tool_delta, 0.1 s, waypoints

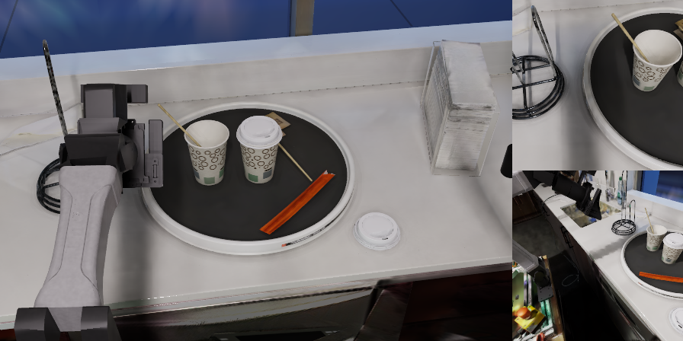R -201 717 773, -3 63 78, 100 1 2, 73. Camera 965, 0 67 74, 100 0 0

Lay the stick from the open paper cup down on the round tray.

R501506512
